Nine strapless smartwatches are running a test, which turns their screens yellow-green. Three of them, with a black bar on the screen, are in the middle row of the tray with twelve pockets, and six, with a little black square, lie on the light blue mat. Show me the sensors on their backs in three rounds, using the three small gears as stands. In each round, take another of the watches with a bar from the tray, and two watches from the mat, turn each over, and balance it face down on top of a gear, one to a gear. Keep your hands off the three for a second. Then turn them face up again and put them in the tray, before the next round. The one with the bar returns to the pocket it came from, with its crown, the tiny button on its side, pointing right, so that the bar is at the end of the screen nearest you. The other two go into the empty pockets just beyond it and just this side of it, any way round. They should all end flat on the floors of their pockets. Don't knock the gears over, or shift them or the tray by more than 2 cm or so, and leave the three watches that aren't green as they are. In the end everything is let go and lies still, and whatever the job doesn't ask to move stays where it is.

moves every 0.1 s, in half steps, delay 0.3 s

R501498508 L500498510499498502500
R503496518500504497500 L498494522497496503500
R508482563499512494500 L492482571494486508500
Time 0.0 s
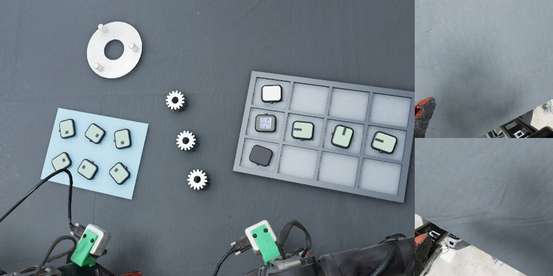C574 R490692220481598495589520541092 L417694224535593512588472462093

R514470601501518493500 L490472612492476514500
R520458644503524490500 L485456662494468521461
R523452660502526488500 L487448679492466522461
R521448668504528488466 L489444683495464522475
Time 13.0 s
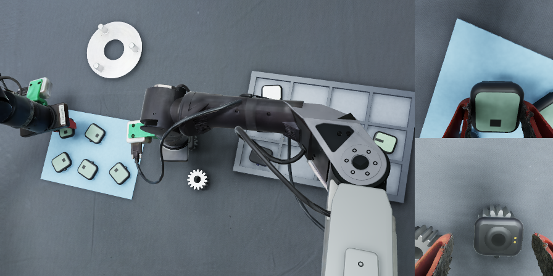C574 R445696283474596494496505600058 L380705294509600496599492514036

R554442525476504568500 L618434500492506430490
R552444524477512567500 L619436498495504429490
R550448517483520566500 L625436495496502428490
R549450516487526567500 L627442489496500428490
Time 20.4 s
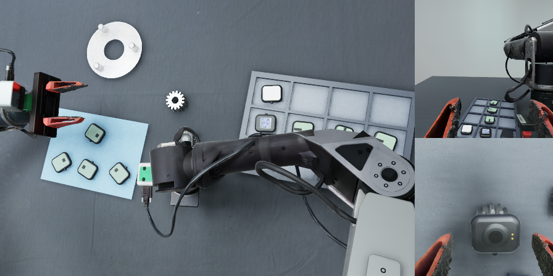C574 R453696264486599499509502600059 L417653295597474496495500400053

R616504544491584492500
R621504548493590492500
R622504549493590492500
R621504548493588492500
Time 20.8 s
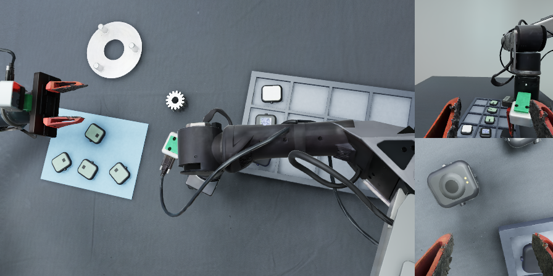C574 R470695270490600500557506582059 L417653295597474496495500400053

R621502548496590492500
R609502543498582493500
R601502540499574494500
R572510532498558496500
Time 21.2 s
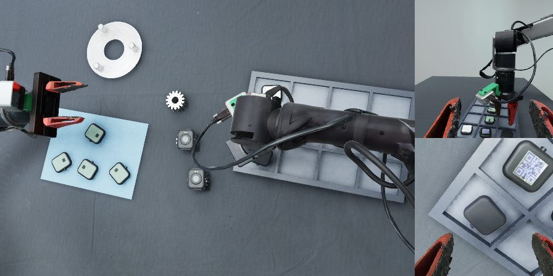C574 R491696279496600500595504531059 L417653295597474496495500400053

R550518524500542497500
R521522512500524500500
R503524505500512500500
R499518502
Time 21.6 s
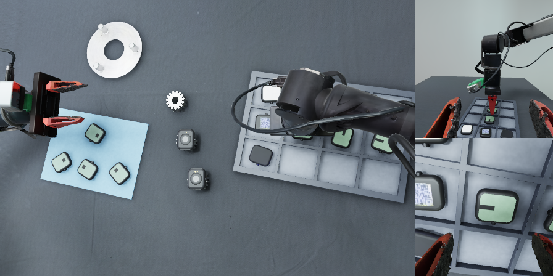C574 R506698286500600500599500488059 L417653295597474496495500400053

R494510501
R494502501
hold
hold
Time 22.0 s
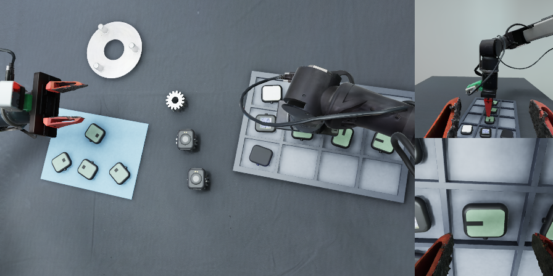C574 R507701287500600500598500483059 L417653295597474496495500400053

hold
hold
hold
hold
R498512499
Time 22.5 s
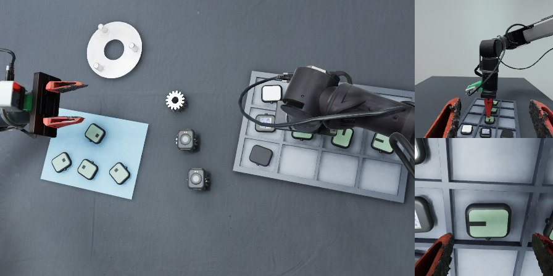C574 R507701287500600500598500483059 L417653295597474496495500400053

R498522499500498500500
R497532497
R495534496
R495524496
R497514497
R499506502499498502485
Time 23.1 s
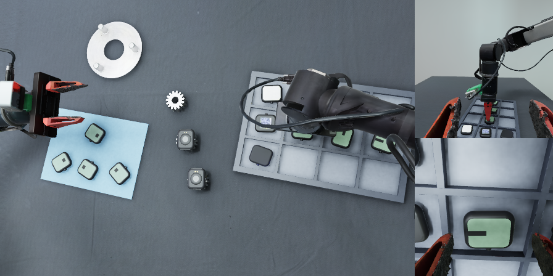C574 R507706287500600501598500483059 L417653295597474496495500400053

R499504502500498500485
R498504499500500500492
R498506496
R498510496
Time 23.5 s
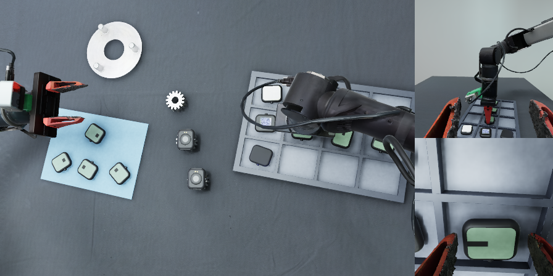C574 R507708287500600500599500483045 L417653295597474496495500400053

R500512497
R501510496
R500506497
R498502499500498500485
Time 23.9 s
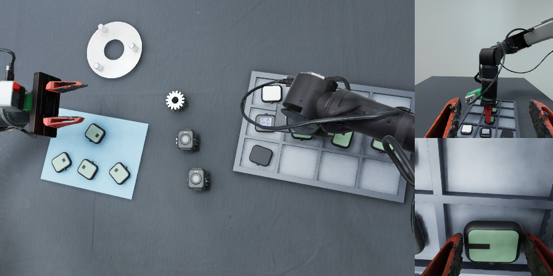C574 R506709287499600500599501483044 L417653295597474496495500400053

R498502499500498500485
R498502499500500500487
R498502499500500500487
R498494499500498500487
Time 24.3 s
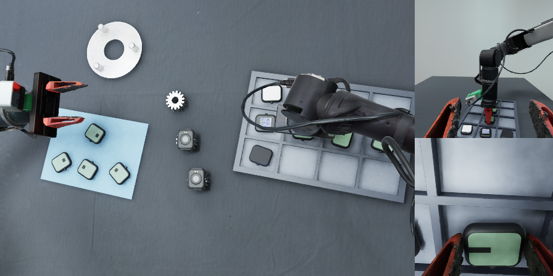C574 R507710287500600500599500483043 L417653295597474496495500400053

R498484499
R494464501499500504490
R492448501499498507490
R471434507499496527490
R451432507498492544490
R434426509497494559490
R424422508495494567490
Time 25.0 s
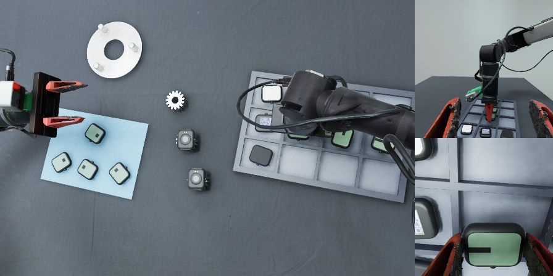C574 R502703286490600498599509486043 L417653295597474496495500400053

R420422513497498572490 L507502501
R423422516498502570490 L513502500
R423424513499504571490 L540506498
R419426512499506571490 L566508494
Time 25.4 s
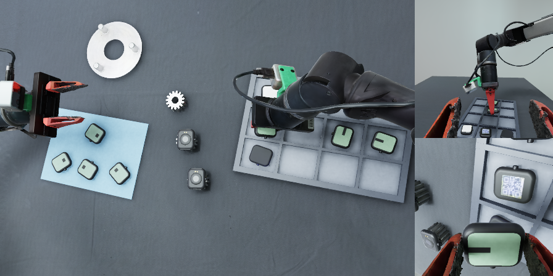C574 R484688287446584493584554493043 L417653295597474496495500400053

R421432509502510568490 L586510489
R418432509505510568490 L588512489
R421438503506508563490 L583514489
R426446502506508556490 L580516490
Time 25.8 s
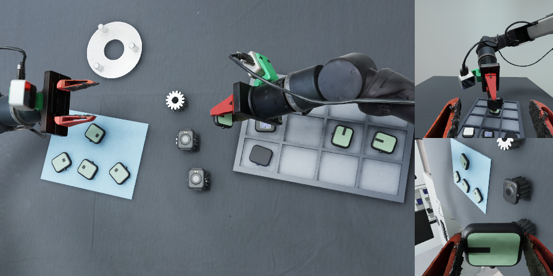C574 R467672290411546497546589494043 L426653295597475496496501400053

R445460502503506541490 L562514490
R459470500502504530490 L547514492
R476482501501502518490 L527510496
R487490500498500509490 L514508498
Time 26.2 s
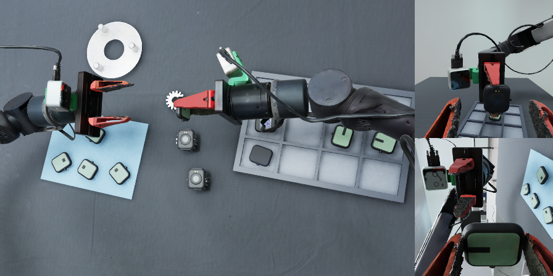C574 R453660291400508504508600500043 L439656294596474495495501400053

R496494502 L507506501
R499494502 L504504501
R500494500 L503504500
R500494500 L503504500
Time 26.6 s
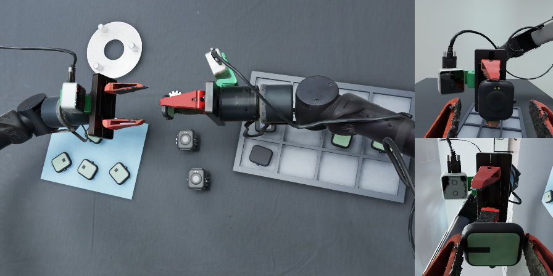C574 R450658291400500505501600501043 L442657294596474495495500400053

R500492500 L503504500
R500494500 L503504500
R500496500
hold
hold
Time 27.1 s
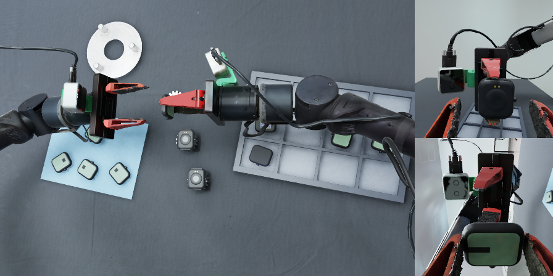C574 R450658291400500505500600501043 L442657293596474495495500400053

hold
L515504497
L528508494
L543508491
L549506490500502497500
L537502492
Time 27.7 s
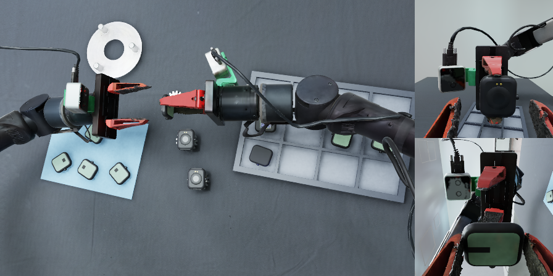C574 R450658291400500505500600500043 L445658294597474496496500400053

L524500496
L508500499500500500470
L503500500500500500470
L501498498500500500482
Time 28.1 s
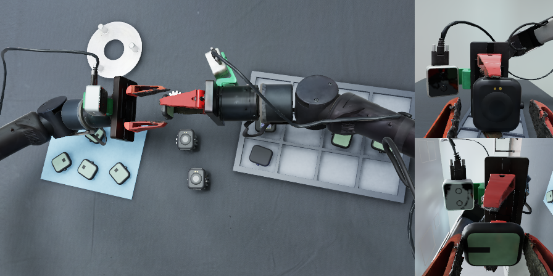C574 R450658291400500505500600500043 L451659292596473495495500400053

L500498500500500500488
R500500497500500500516 L499498502500500500488
R500500497500500500516 L499498502500500500488
R511500499500500500512 L490498500
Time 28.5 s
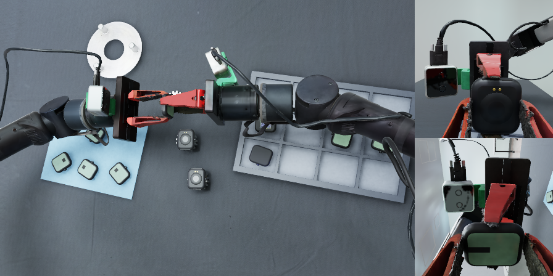C574 R450658291400500505500600500043 L452659292596473495495500400036

R521500499 L480498499
R542500498 L468504505501502506490
R564500500 L459506506501502511490
R594502498500504497495 L465516515506506531490
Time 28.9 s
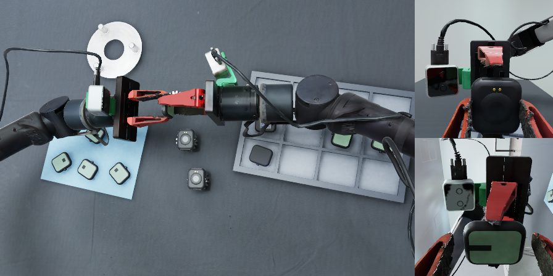C574 R451658291400499504499600500058 L451659293596474496496500400036

R611502496500504497495 L471524523508510547490
R619502495 L477524532514514560490
R617504494 L477524535517516565490
R597506498 L479524539520514567490
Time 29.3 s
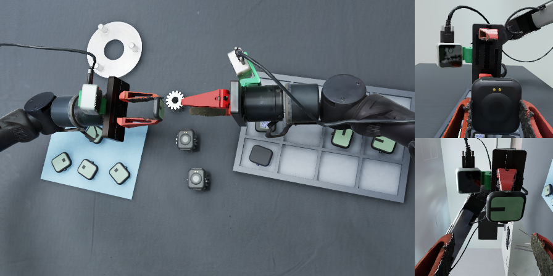C574 R465657289400499503499600501054 L446665293599493489489498401036

R577508500 L483524537523514567490
R547506499 L489522532524516566490
R526506500 L491522534523514567490
R513506500 L492522532522512566490
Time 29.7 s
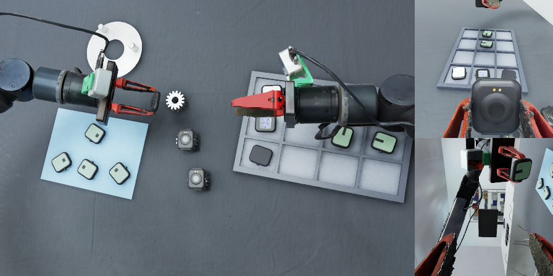C574 R483656288400499504499600501054 L440674299589542482480500402036

R509506502 L493522531523512564490
R509506502 L497522526519510559490
R507504501 L500522523517506555490
R506504499 L505526517512504543490
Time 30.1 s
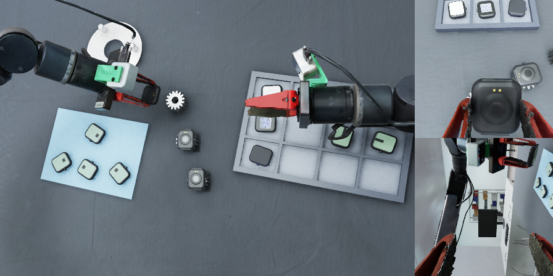C574 R485657288400499504499600501054 L436682305557580485473501404036

R506504499 L511528512508504532490
R504504501 L511528506505502519490
L511526499502502510490
L505520497
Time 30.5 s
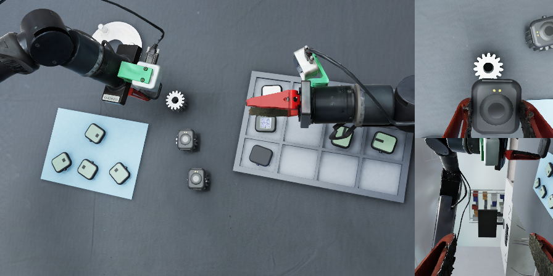C574 R486657288400499505499600501054 L434687309529595491470500405036

L500512500
L497504500
L496502502
hold
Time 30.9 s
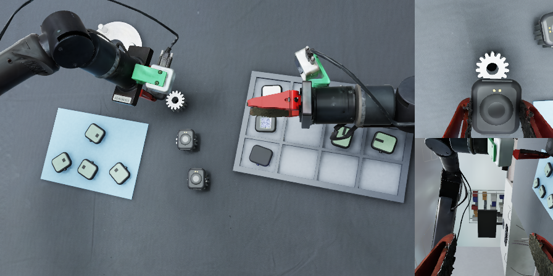C574 R486657288400499505500600501054 L436690309525596492469500405036

L496500502
hold
hold
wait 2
L506512499
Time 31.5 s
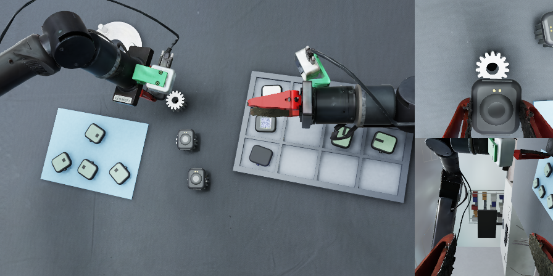C574 R486657288400500505500600501054 L436691309525597492469500405036

L511524499
L521546493
L527562488
L526560487
L521550486
L513530493
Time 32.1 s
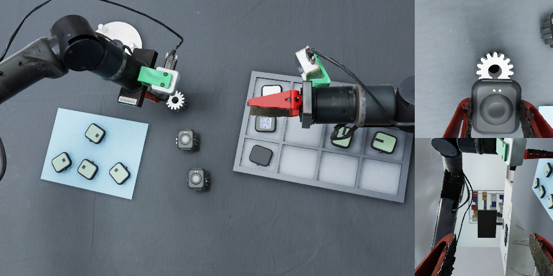C574 R486657288400500505500600501054 L437698309524597493470500405036

L508516496
L506504499501502498518
L504500501501502498518
L497476503500500500512
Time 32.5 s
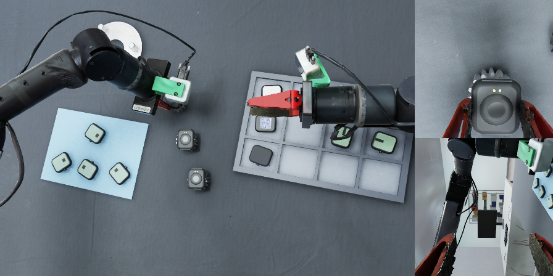C574 R486657288400500505500600501054 L440704307524597491470499405036

L491454505
L487428500
L480416497502496501500
L492436463502492504506
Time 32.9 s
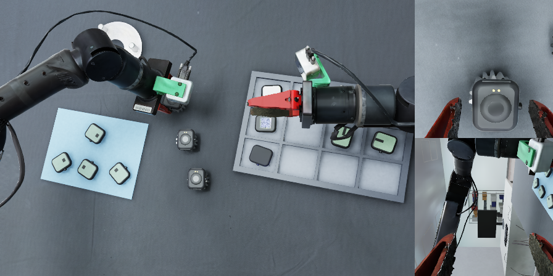C574 R486657288400500505500600501054 L441702307524597491469499405053

L505462433503486505506
L515482404502488507500
L520490395501488508500
L519492400502488507500
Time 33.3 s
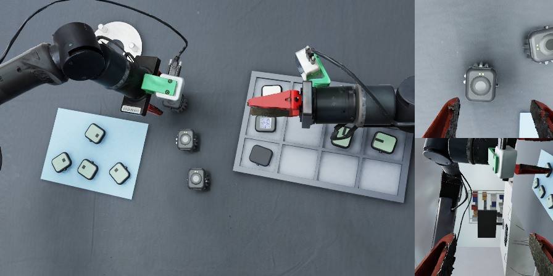C574 R486657288400500505500600501054 L440689300522597494477499403058

L521494404501490506500
L518496417501492506500
L518498427501492506500
L519506441500496503500
